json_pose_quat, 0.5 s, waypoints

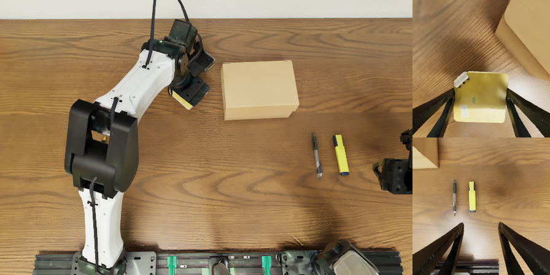R 215 -388 152, 45 1 -89, 1 -100 -1, 54. L 465 75 66, 22 -19 -96, -67 -74 -1, 79. Camera 66 34 789, 33 -1 -94, -1 -100 0
{"right": {"position": [0.215, -0.388, 0.152], "rotation": [0.006, -0.973, -0.004, -0.232], "gripper": 0.054}, "left": {"position": [0.465, 0.075, 0.066], "rotation": [0.048, 0.923, -0.357, 0.137], "gripper": 0.079}}

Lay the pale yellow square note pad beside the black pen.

{"right": {"rotation": [0.006, -0.973, -0.004, -0.231], "gripper": 0.055}, "left": {"position": [0.446, 0.065, 0.128], "rotation": [0.051, 0.950, -0.276, 0.134], "gripper": 0.038}}
